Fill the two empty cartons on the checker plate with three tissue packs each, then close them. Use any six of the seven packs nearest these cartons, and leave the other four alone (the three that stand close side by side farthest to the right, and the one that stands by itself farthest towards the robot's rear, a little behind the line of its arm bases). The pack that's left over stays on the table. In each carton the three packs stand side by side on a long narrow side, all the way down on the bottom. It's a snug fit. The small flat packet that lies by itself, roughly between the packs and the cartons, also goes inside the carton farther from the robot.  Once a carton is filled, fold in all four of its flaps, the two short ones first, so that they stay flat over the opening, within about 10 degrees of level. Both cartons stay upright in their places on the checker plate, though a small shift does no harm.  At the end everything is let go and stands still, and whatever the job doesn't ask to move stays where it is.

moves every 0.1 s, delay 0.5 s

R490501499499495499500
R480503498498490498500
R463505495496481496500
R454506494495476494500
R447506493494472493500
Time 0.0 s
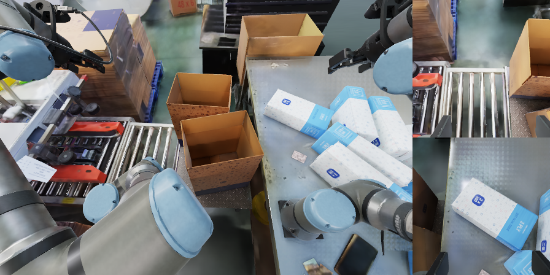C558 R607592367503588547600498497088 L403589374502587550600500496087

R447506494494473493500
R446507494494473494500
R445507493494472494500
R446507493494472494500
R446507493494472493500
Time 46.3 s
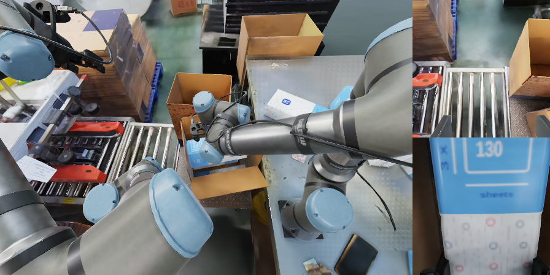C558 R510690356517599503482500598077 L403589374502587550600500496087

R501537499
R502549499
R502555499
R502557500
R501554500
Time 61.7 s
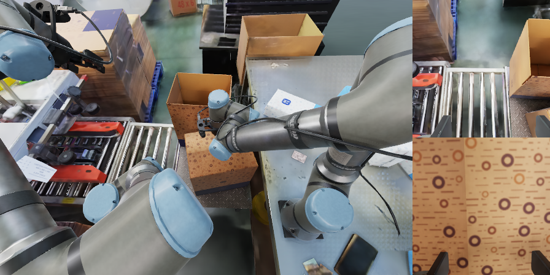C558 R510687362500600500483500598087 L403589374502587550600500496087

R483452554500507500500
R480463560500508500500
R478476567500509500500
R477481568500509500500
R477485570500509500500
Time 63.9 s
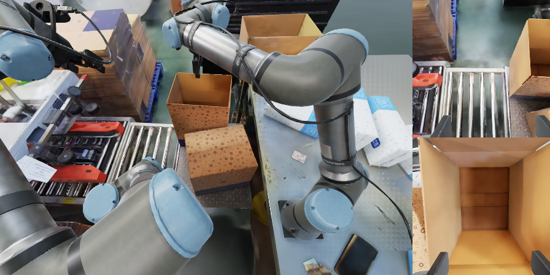C558 R489639433500600501512499599087 L403589374502587550600500496087

R510554523
R504535522
R504518524
R502502517
R501501507
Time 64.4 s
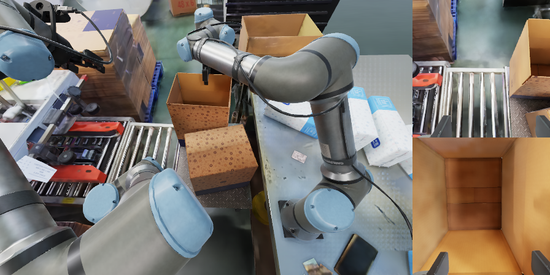C558 R499662445500600501512500599087 L403589374502587550600500496087

R498501486
R496501473
R494500457
R494498451
R493499446
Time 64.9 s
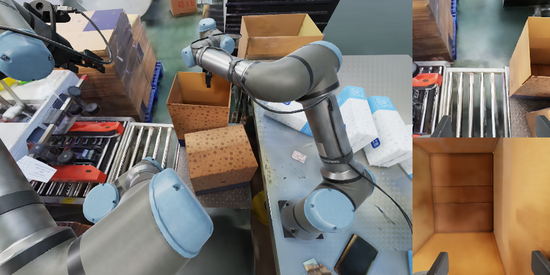C558 R501671453500600500512500599087 L403589374502587550600500496087

R493499446
R492500446
R493499445
R493502445
R493505446
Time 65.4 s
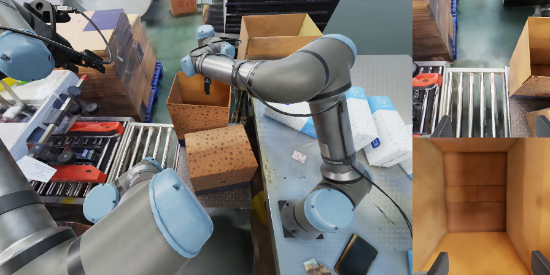C558 R499672435500600500512500599087 L403589374502587550600500496087

R493514449
R493520451
R494527459
R495529466
R496527478
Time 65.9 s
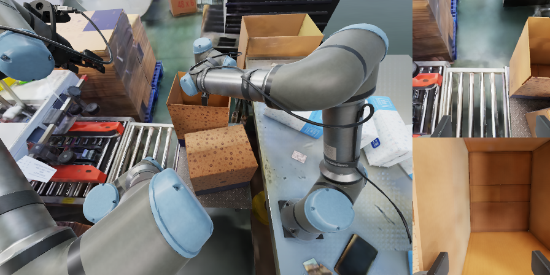C558 R496673413500600500512500599087 L403589374502587550600500496087

R498524483
R499514491
R500507495
hold
hold
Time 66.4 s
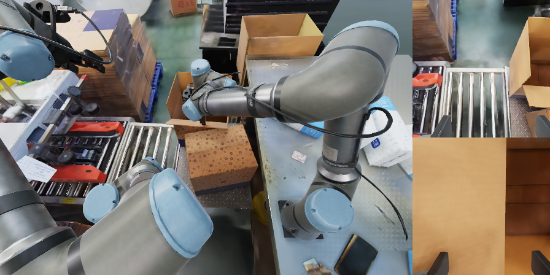C558 R493684393500600501512499599087 L403589374502587550600500496087

R500485500
R501469501
R503443504
R504429506
R514422506500498500500
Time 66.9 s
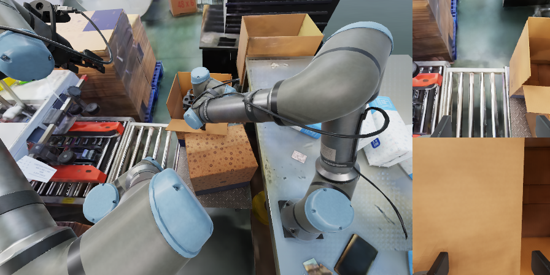C558 R493688391500600501512499599087 L403589374502587550600500496087

R523424504500496500500
R546441502501491499500
R560455502502487499500
R575477500502484498500
R577486499501483498500
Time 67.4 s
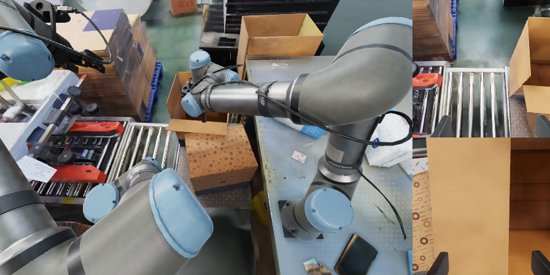C558 R494668391500600500512500599087 L403589374502587550600500496087

R580494497501483498500
R580493497501482498500
R580494497502483498500
R579494498502482498500
R579494498502483498500
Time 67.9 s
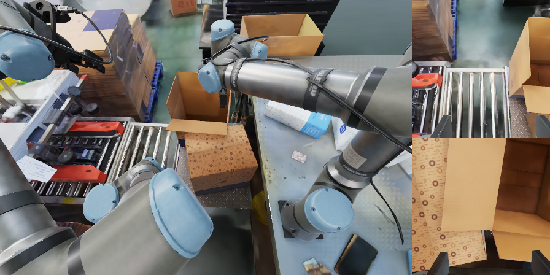C558 R521647392502600502492498600087 L403589374502587550600500496087

R579494498501482498500
R579494498501483498500
R579494498501482498500
R580494498502483498500
R580494497502482498500
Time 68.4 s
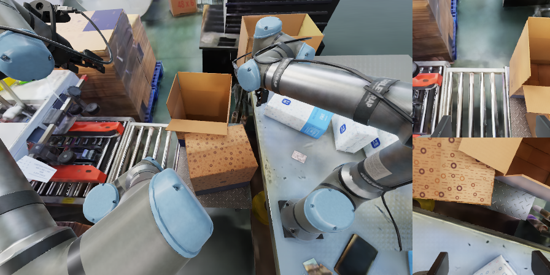C558 R558644391504600505464497593087 L403589374502587550600500496087

R580495497502483498500
R579494497501482498500
R579494498501483498500
R579494498501482498500
R579494498502483498500
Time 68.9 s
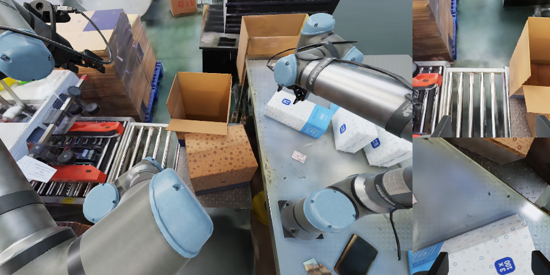C558 R594642389506600508440497580087 L403589374502587550600500496087

R579494498502482498500
R579494498502483498500
R579494499502482498500
R577494498501483498500
R576494498501483498500
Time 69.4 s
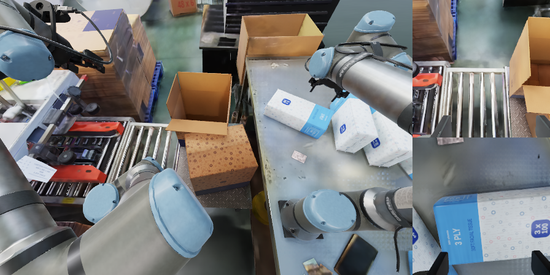C558 R630640388506599512420498560087 L403589374502587550600500496087

R560495499501487499500
R546496499501490499500
R522497500501495500500
R510498500
hold
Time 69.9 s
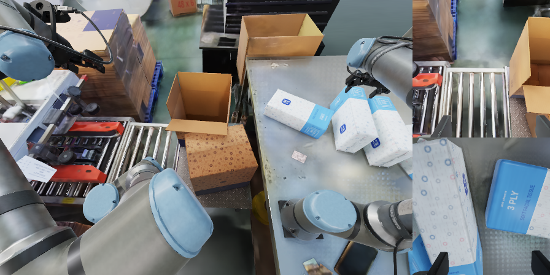C558 R665637387505599515407500536087 L403589374502587550600500496087

hold
hold
hold
hold
hold
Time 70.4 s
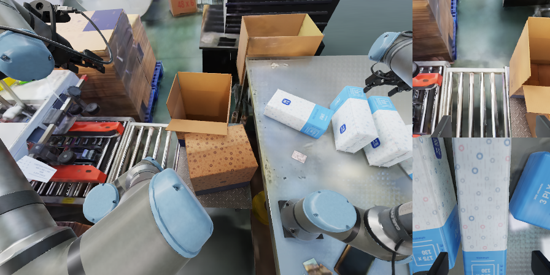C558 R676637386504599517404499528087 L403589374502587550600500496087

R501515500
R502530499
R502549498500499500500
R501555498
R500550499
R500540499
R500521499
R499510499
hold
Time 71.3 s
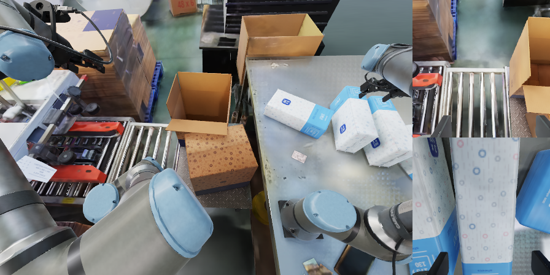C558 R677650386504598517404500527087 L403589374502587550600500496087

hold
R499505499
R499510499
R500513500
R500512500
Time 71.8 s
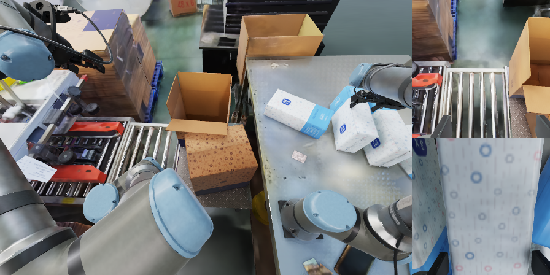C558 R677660386504598517404500527087 L403589374502587550600500496087

R500508500500499500460
R499504499500499500460
R499501500500500500460
R499501498499500500462
R499501498499500500463
R499501498499500500463
hold
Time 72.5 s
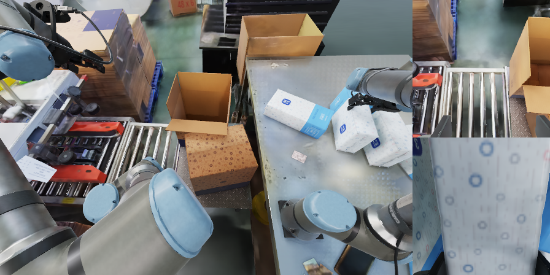C558 R678664386504598517404500526082 L403589374502587550600500496087

hold
R500486499
R500470499
R500444500
R500430501
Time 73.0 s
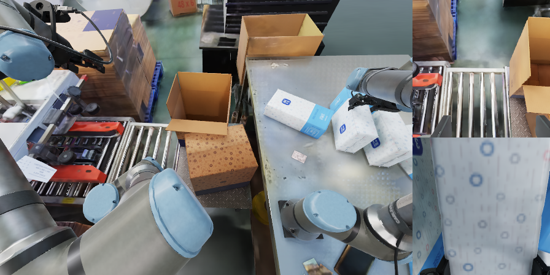C558 R677664386505598517404500526077 L403589374502587550600500496087

R500421501
R500421501
R488425504501502500490
R476429507501505500490
R452454513501510500490
R438475517500514499490
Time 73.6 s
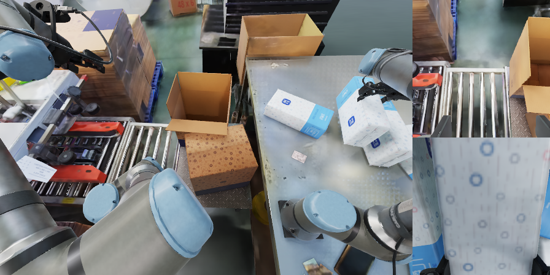C558 R677645386504599516404500526077 L403589374502587550600500496087

R425496520500516500490
R425499520500516500490
R425502519500516500490
R426502519500516499490
R426502519500517500490
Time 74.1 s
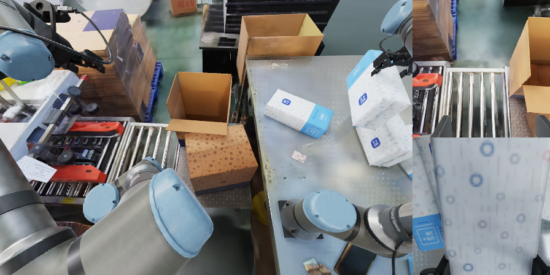C558 R663616390506599516407499537077 L403589374502587550600500496087

R425502520501516500490
R425502520500516500490
R425502521500516499490
R426502520500517500490
R425502520501516500490
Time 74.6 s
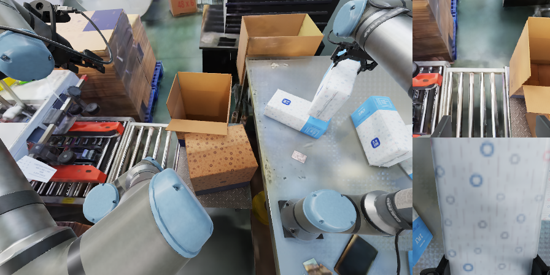C558 R629617399510599514419500559077 L403589374502587550600500496087

R425502520501516500490
R425501521500516500490
R425502521500516500490
R425502521500516500490
R424503520500516500490
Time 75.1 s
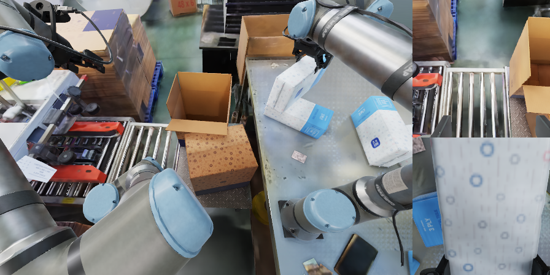C558 R598618407513599511435500576077 L403589374502587550600500496087

R425502520500516500490
R424502520500516500490
R425502520500516500490
R425502520500517500490
R425503519500516500490
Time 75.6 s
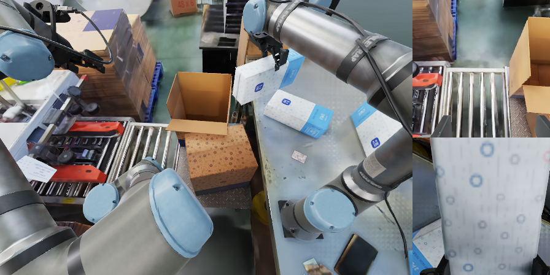C558 R564619417516599507457500590077 L403589374502587550600500496087

R424502520501516500490
R424503520500516500490
R426502520500516500490
R428503519500516500490
R443502514501512500490
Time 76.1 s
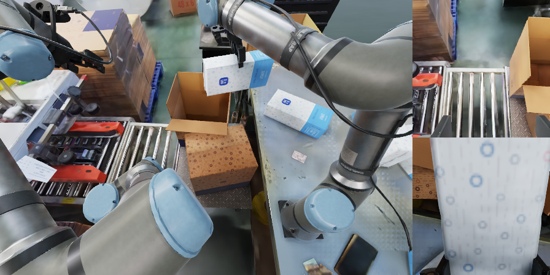C558 R527621427517598502484500599077 L403589374502587550600500496087

R457502510500509500490
R479501505500504500490
R490500502
hold
R500498500
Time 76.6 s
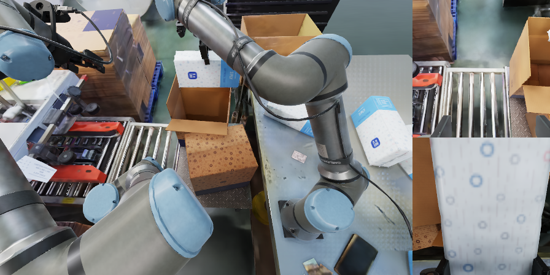C558 R494622436517598499508500600077 L403589374502587550600500496087

R500497500
R500497500
R500498500
hold
hold
